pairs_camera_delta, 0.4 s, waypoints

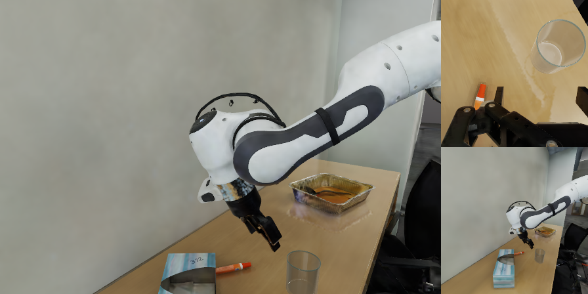R 109 227 686, 43 81 41, 47 19 -86, 87. Camera 518, 0 -97 -23

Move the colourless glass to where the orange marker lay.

position x=+47 y=+46 z=-31 rotation rx=+12.1 ry=-4.0 rz=-19.1 grip=+2
